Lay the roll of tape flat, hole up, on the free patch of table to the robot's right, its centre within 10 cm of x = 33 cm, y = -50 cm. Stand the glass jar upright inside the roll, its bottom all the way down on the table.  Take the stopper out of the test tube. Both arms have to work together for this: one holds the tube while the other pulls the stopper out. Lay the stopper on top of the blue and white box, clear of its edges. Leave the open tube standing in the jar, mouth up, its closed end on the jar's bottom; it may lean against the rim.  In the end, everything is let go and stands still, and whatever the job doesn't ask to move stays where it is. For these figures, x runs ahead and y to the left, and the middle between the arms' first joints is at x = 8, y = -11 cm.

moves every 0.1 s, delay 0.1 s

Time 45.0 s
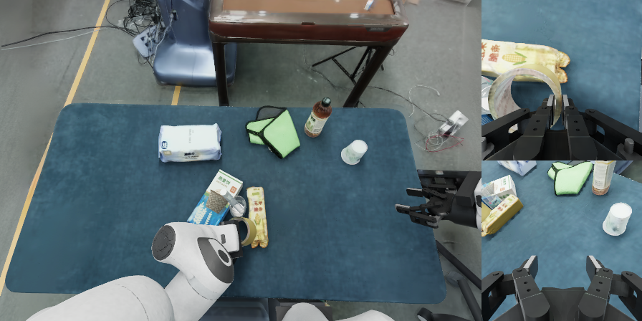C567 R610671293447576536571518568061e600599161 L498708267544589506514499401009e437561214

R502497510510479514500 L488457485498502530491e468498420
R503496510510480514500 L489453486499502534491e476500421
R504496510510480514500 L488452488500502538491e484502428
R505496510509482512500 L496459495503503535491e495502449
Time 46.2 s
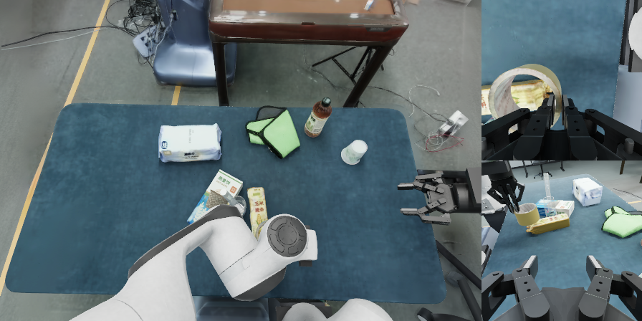C567 R609674294412547510516511598061e622624179 L522694262502600499496499400009e439562213

R507496507505489507500 L534502510502504504491
R507496508504492506500 L525500507503503504491
R507496508503493506500 L528501507502503504491
R507496508504493505500 L530502506503504504491
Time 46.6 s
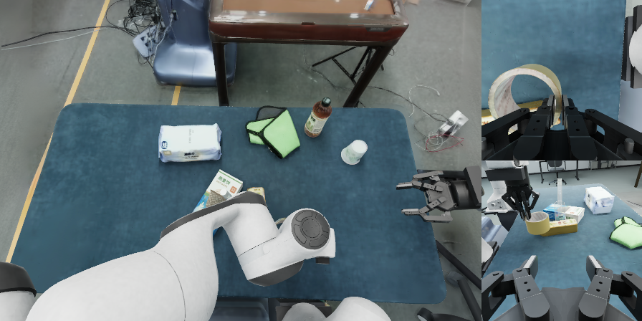C567 R610674294409542502506507600061e625628184 L532695264503600498491498400009e443564224

R507495507504492505500 L535502506504505504491
R507495507503495504500 L527501504504504504491
R507495508502496503500 L528501506504504505491
R506495507501497503500 L530502509504505505491
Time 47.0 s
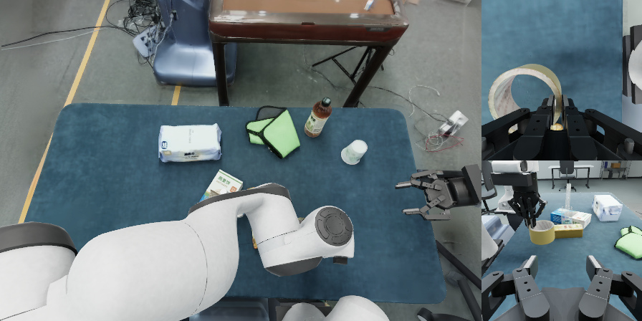C567 R610674295407537496496503600061e626632189 L545696264504600496484497401009e448570236

R506494506501497503500 L535501511505505505491
R506494507 L527500510505504505491
R506494507 L529505509506504505491
R506494507 L531508510506504505491
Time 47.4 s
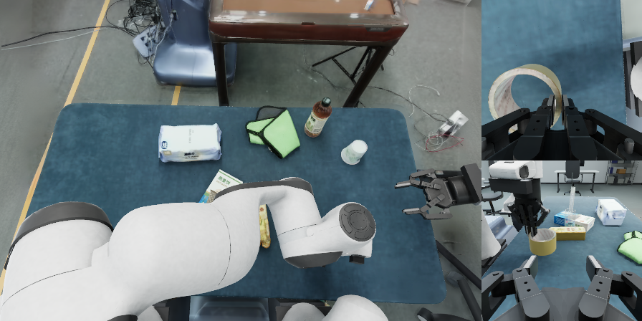C567 R610675295406534492492501600061e627633192 L555698265503600495478496402009e453576243

R506494506 L531509510507504504491
R505493506 L527515509506503504491
R505494505 L519518509507502504491
R503495504 L511518509507502504491
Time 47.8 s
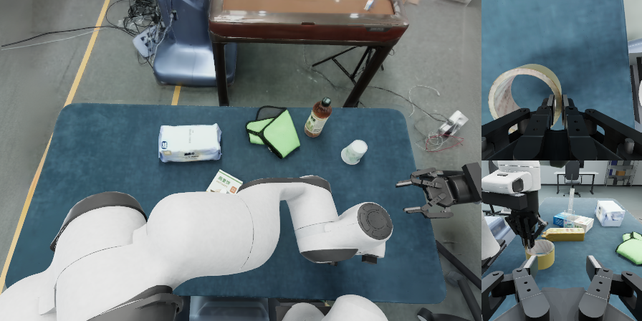C567 R611674296406533493493500600061e627634193 L565703265503600494474495404009e460583248

R501497502 L506513509507501504491
R500497501 L502508508508500504491
L501503508508500503491
L500500508509500503491
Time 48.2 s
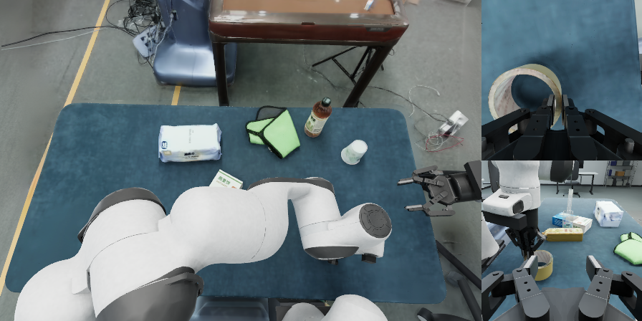C567 R611673297406533493493500600061e628633194 L567710265501600493473494404009e465589252

L499499508509500502491
L499497508509500502491
L499497507509500502491
L499500507508500502491
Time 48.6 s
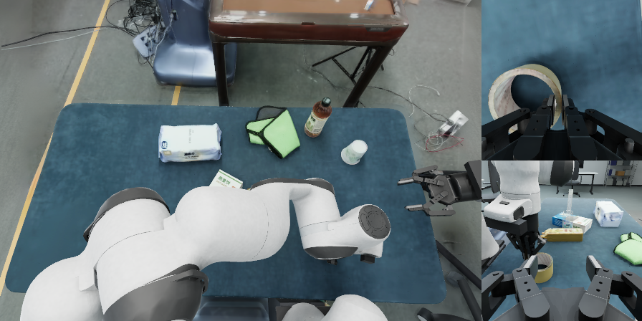C567 R611673297406533493493500600061e628633194 L567712266501600493472494404009e466590252

L499502507508499502491
L499502507508500502491
L498502507508500502491
L498502507507500502491
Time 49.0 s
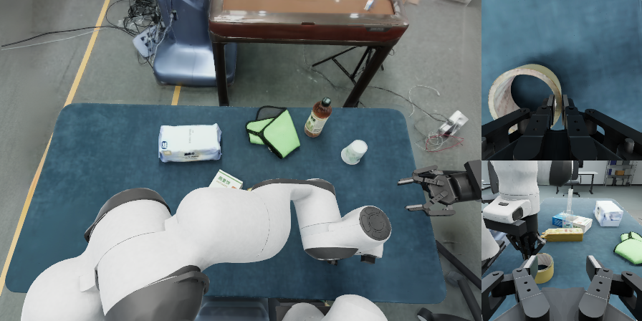C567 R611673297406533493493501600061e628633194 L568713266501600494473495404009e466590252

L498501507507500502491
L498501507507500502491
L498501507507500502491
L497501506506500502491
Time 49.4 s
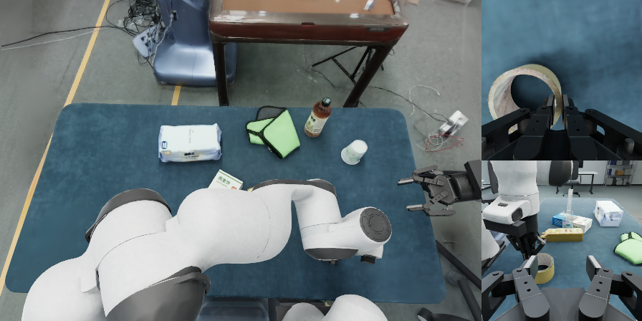C567 R611673297406533493493501600061e628633194 L568713266500600496472496404009e466590252

L497499504504500501491
L496499503
L495499503
L495499503
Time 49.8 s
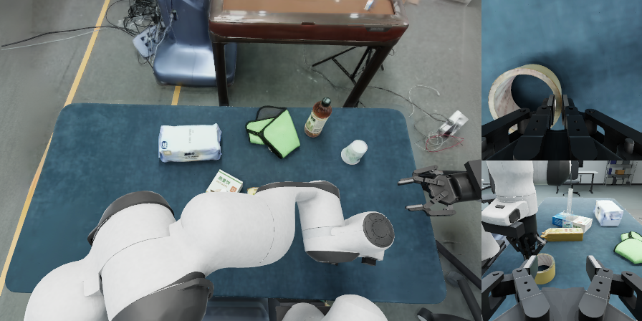C567 R612673297406534493493501600061e628633194 L568713267500600499472499404009e467590251

L495499503
L495499503
L495499503
L495499503
L495499503
L495499503502499501534
L495499503502499501534
L495499503502500501534
L497497501501500500523
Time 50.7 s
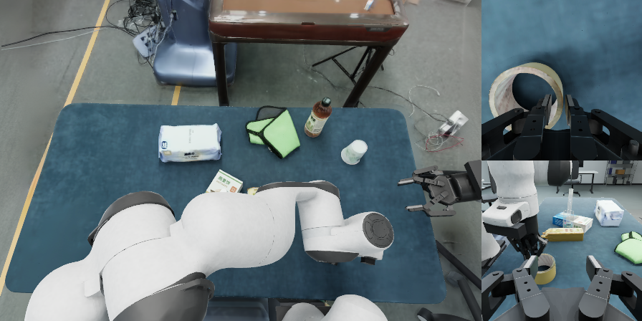C567 R611673296406534493493501600061e627633194 L568714267499600500473500404025e468590251

L499494498500500500513
L500493497
L500493497
L500493497
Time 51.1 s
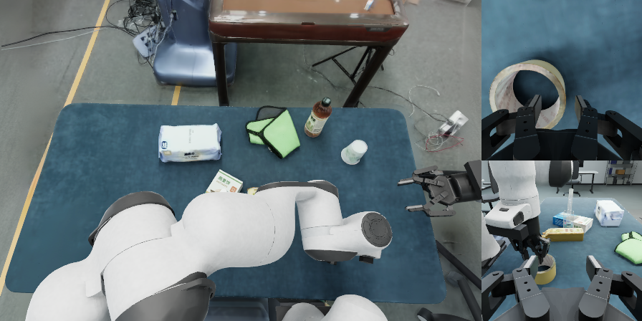C567 R611673296406534493493501600061e627633194 L567715268499600501473500404043e468590251

L499494498
L498494499
L497496500
L496498500
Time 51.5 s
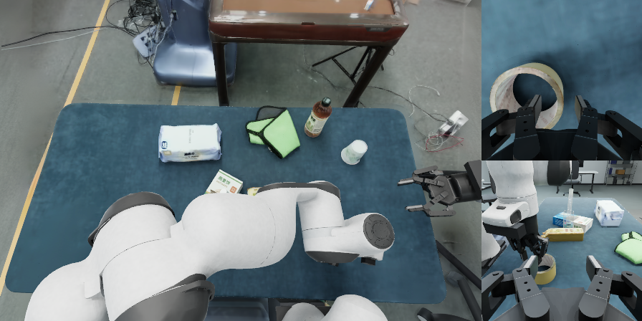C567 R611673296406534493493501600061e627633194 L568713267500600501473501404043e468590250

L495493500
L495488499
L496474499
L497461498
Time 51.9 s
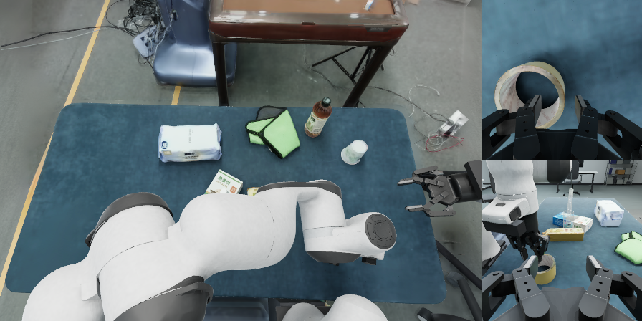C567 R611673296406534493493501600061e627633194 L568712268499600501473501404043e467589250

L497460497
L496456498
L494455498
L493454498
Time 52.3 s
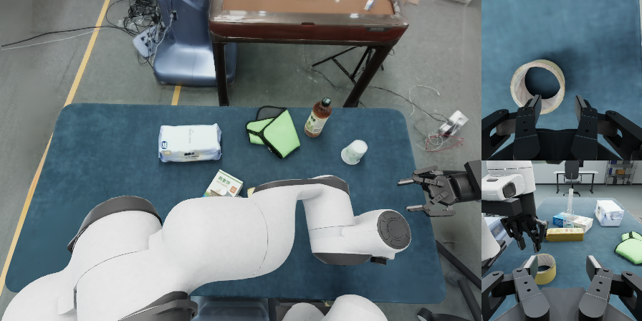C567 R611673296406534493493501600061e627633194 L568701268499600502474502403043e464584247

L493467499498502499500
L490467501497501499500
L486467501497501499500
L482463502497501499500
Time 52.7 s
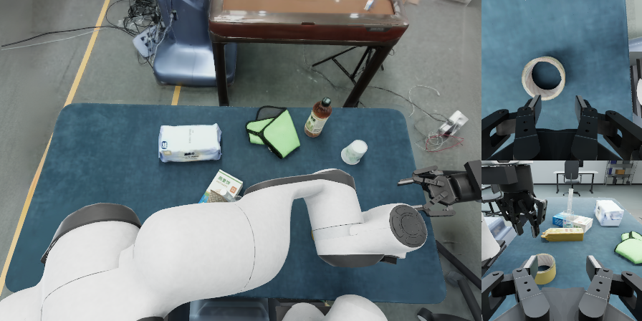C567 R611673296406534493493501600061e627633194 L567688268499600503475503403043e460579243

L485471502497501499500
L479471503497501498500
L473472504497500498500
L467470506497499497500
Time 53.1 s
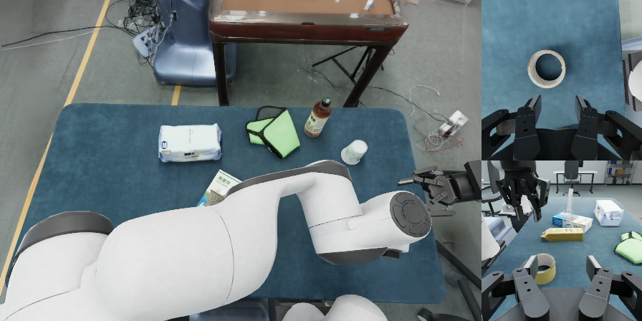C567 R611673296406534493493501600061e627633194 L563677270500600501477501403043e454573238

L473477505
R496501500 L468479507499500498500
R492501500 L465481507498499497500
R488502500 L461481508497499496500
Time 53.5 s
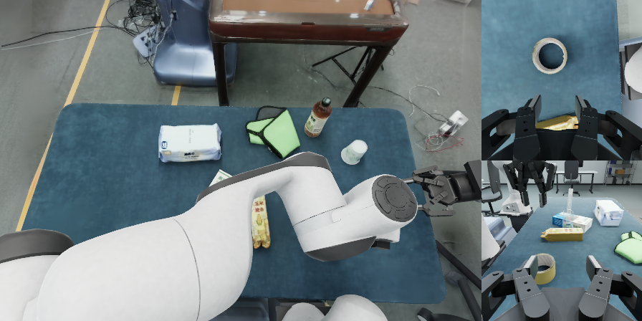C567 R611673296406534493493501600061e627633194 L556670273502600500479500402043e448568233

R490501499 L469485508498499497500
R482502499 L466486510500499496500
R474502499 L465487509499499496500
R466503499498500499500 L461487510499498495500
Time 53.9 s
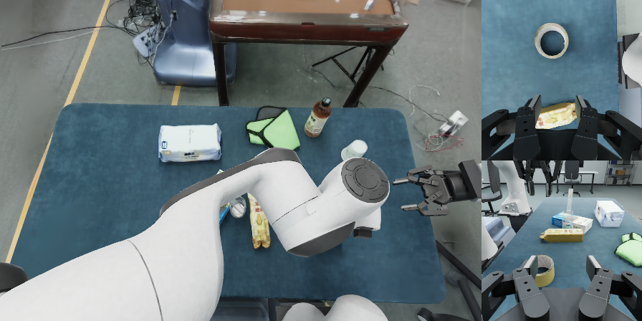C567 R608674297406534493493500600061e627633192 L545665276504600497483498402043e442564223

R472502498 L469490510500499495500
R468502498497501499500 L467489512500498495500
R464502499497502499500 L465487513500498495500
R458503499496502499500 L461486515500498494500
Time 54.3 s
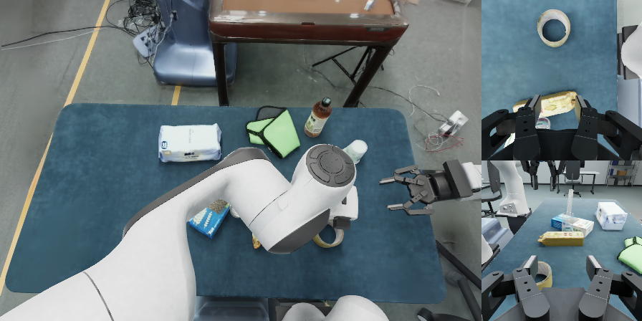C567 R598675298406534493492500600061e627633190 L534663279506600495486496401043e438562214

R467502498497501499500 L469488512500499495500
R465502498497501499500e497494492 L467487511500499495500
R463502499497501499500e498493493 L465486510499498495500
R458503500496502498500 L461485511499498494500
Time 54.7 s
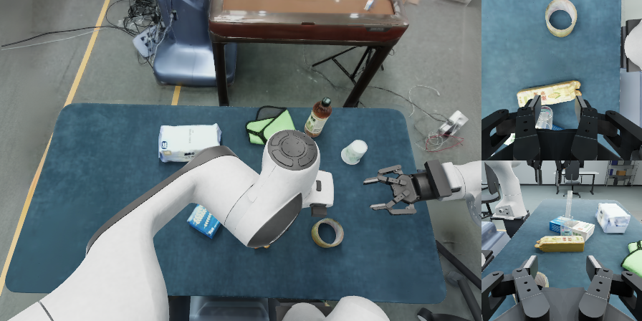C567 R587676298406533493493501600061e626633187 L524660284510599495490496401043e436561207

R467501499496501498500 L470488509499499495500
R466501498496501498500 L468487510499499495500
R464501498496501499500 L467486510499499495500
R459501499496502499500 L463485512499498494500
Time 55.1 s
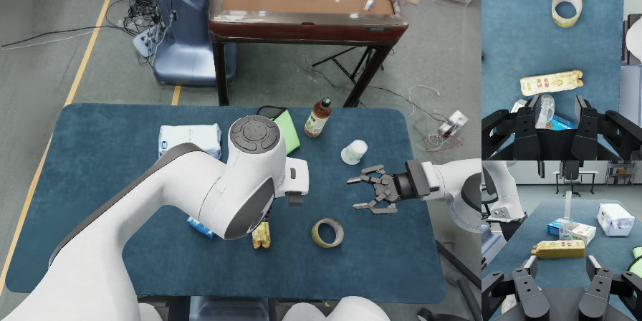C567 R576677299406534493493502600061e626632186 L513657288512599494494495400043e433560201

R469500499496501499500e498488499 L471487509499499495500
R467500499497501499500e498488500 L469487510499499494500
R465501500496501498500 L468486510499499494500
R459502500496502498500 L463485512499498494500
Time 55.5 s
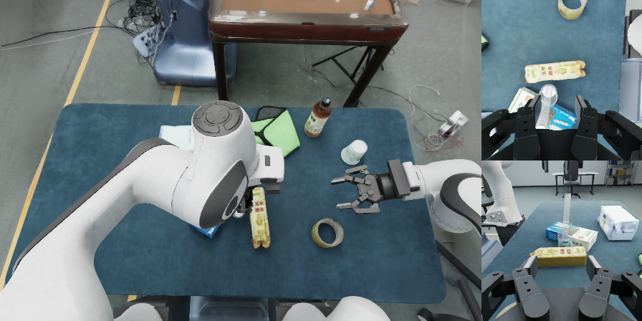C567 R565678299406533493494503600061e626632186 L503654292515599493498494400043e431560197

R468501500496501498500 L472488509499499494500
R465501500496501498500 L471489509499499494500
R463501502497501498500 L470490510499499494500
R458502504497501498500 L465490511499498493500
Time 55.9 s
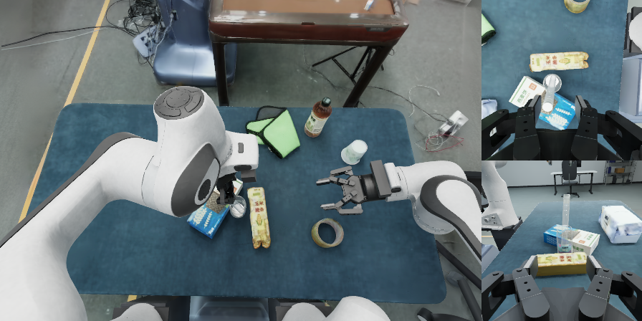C567 R555679299406533493495505600061e625630186 L494652295518598493501492400043e430561195

R452503504496500498500 L472502510499498493500
R450504504496499498500 L480514507500499494500
R451505504496499497500 L490524504500500495500
R451505504497499497500 L500524502501501495500
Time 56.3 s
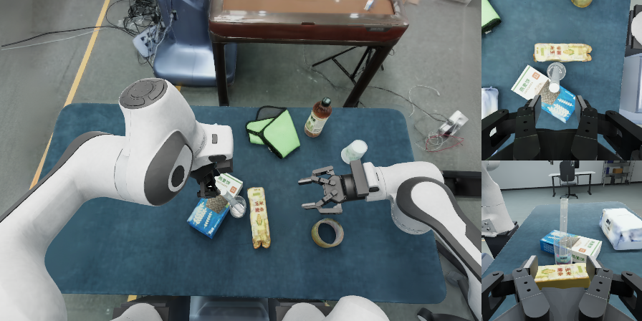C567 R540680299406532494496507600061e626630189 L483653298521597491505490401043e429561194

R452505503497500497500 L505521503501502496500
R456505502498500497500 L508516504501502496500
R456505501498500497500 L510510506501502496500
R458504500498499496500 L511506507501503496500
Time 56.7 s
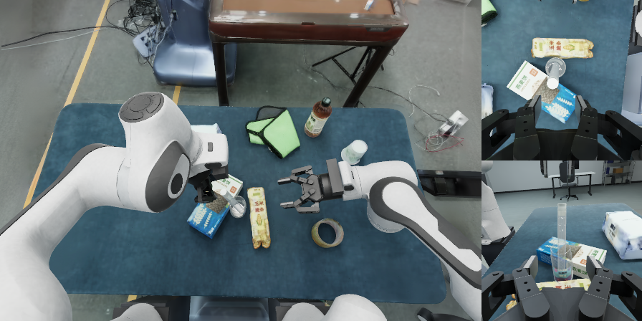C567 R527681300405532494496508600061e627630195 L481658297521597491506490401043e429561194

R462504501499499496500 L511504507501503496500
R467503501499499496500 L511503507501503496500
R472503501499499496500 L510503507501503496500
R477503501500500496500 L510503507501502496500
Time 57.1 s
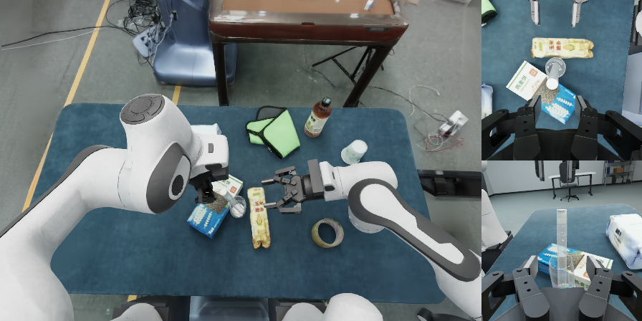C567 R514681300405531493496510599061e628630202 L481659297522597492506490401043e429561195

R481503501500500496500 L509503506501502497500
R484502501500500496500 L507503505
R487502502500499496500 L505501503
R489502502500499497500 L503499502
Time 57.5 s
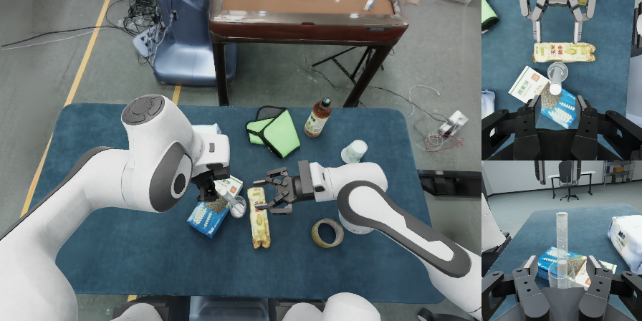C567 R509681299405532493496510599061e628630206 L483660298524597492504491400043e429560196

R489502503500499497500 L502497501
R488502503500499497500 L501496501
R487501502500499497500 L501496501
R489500502500499497500 L500498500
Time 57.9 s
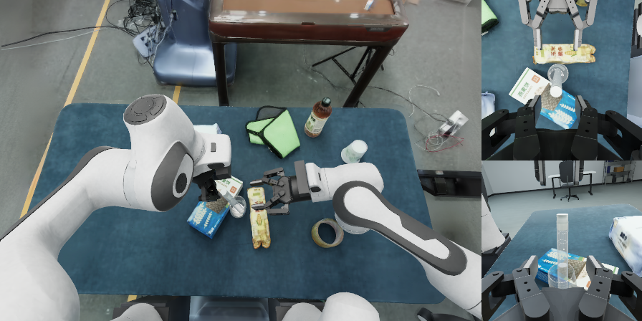C567 R506682299405532493496510599061e628630207 L484660299524597492503491400043e429560197

R492500503500500497500
R495501503500500497500
R497501503500500496500
R497501503500499496500
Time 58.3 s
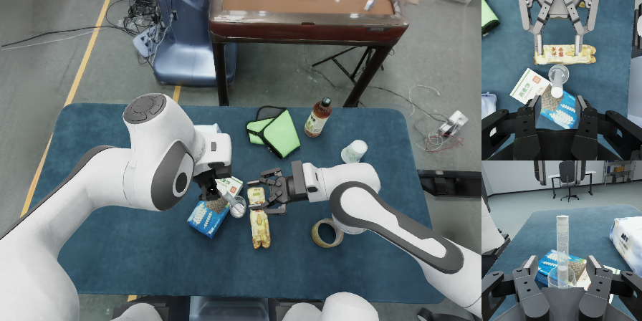C567 R505682299405532493496510599061e628630209 L484660299524597493503492400043e429560197

R497501503500499497500
R497499503
R498498503
R499497504
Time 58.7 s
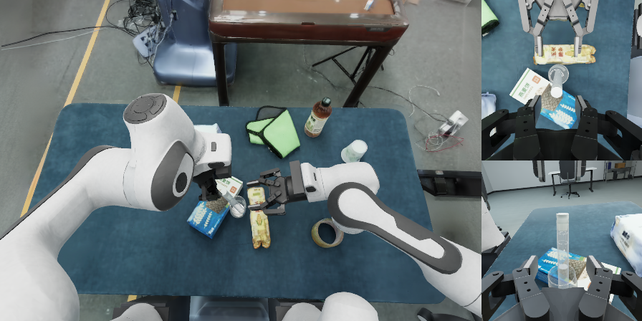C567 R504682299406534493496510599061e628630209 L484660299524597492503491400043e429560197

R500498504
R501499504
R502500503
R501500501
